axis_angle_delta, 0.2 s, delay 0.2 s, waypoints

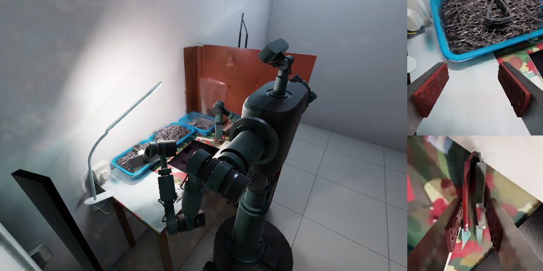R 399 -260 17, 0 0 -100, -56 83 -1, 20. L 499 283 147, 61 -19 -77, -29 -96 0, 46. Camera -176 701 826, 48 -67 -56, -81 -59 0

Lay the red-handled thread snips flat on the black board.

right position: 0.4 0.5 2.0; rotation: 0.28 -0.93 0.25 0.3; gripper: 0.0
left position: -0.1 0.0 0.0; rotation: 0.60 0.15 0.79 0.6; gripper: 4.5
